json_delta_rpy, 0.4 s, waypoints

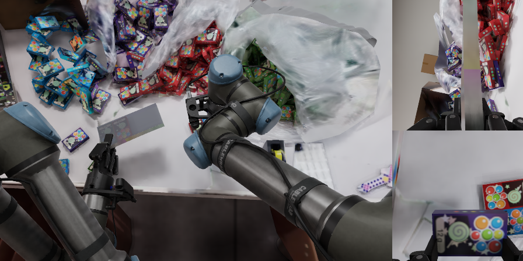R 506 -51 99, -6 3 -100, 99 15 -6, 70. L 486 262 125, 99 -13 -6, -8 -21 -97, 23. Camera 81 22 1023, 43 -1 -90, -2 -100 0

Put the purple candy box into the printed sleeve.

{"right": {"position": {"x": 64.2, "y": 106.6, "z": 54.1}, "rotation": {"roll": 2.7, "pitch": 5.0, "yaw": 8.7}, "grip": 0.79}, "left": {"position": {"x": 0.0, "y": 0.0, "z": 0.1}, "rotation": {"roll": 0.1, "pitch": -0.1, "yaw": 0.0}, "grip": 0.00}}
